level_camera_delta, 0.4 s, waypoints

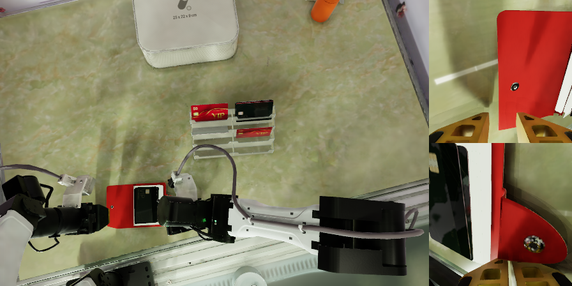R -107 795 -52, -54 83 -11, 82 55 14, 0. L -276 789 -49, 44 90 3, 90 -44 6, 21. Camera 808, 0 99 17, 100 0 0

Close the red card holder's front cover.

R497505500499499501500 L505502500500502498501
